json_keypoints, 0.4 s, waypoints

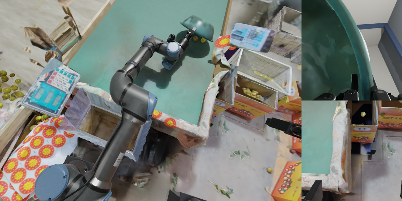R 377 -367 826, 49 1 -87, -3 -100 -2, 87. L 1031 -71 563, 90 -34 26, -26 5 96, 12. Camera 146 36 1240, 40 3 -91, 28 -95 9
{"right": {"points": [318.0, -368.1, 930.7, 378.5, -313.6, 827.5, 375.6, -421.0, 825.0]}, "left": {"points": [922.7, -31.0, 532.0, 1027.0, -70.6, 578.9, 1035.5, -72.1, 547.9]}}

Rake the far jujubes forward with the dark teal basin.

{"left": {"points": [907.3, -22.9, 523.3, 1013.0, -63.1, 564.8, 1018.3, -64.1, 545.4]}}
